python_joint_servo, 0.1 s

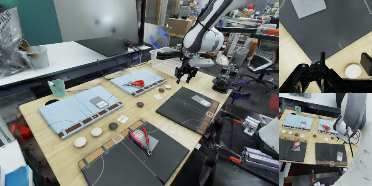R joints 11 18 -28 -139 24 156 1, 461 -171 85, 2 0 -100, 66 75 2, 64. Camera 308 608 481, 42 -71 -56, -83 -55 7
arm.servo_j([0.184, 0.322, -0.488, -2.432, 0.423, 2.724, 0.011])
arm.gripper.move(0.064)

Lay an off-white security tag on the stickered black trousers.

arm.servo_j([0.200, 0.387, -0.497, -2.331, 0.432, 2.654, 0.123])
arm.gripper.move(0.063)
